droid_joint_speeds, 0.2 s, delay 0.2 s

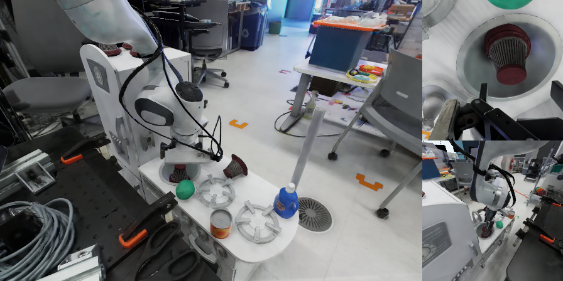R joints 26 74 -13 -88 83 153 -109, 587 159 60, 10 33 -94, -82 56 11, 78. Camera 232 -334 595, 59 56 -59, 70 -71 3

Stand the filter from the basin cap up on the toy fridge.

[0.02, 0.02, -0.02, 0.02, -0.03, 0.00, 0.06, 0.10]
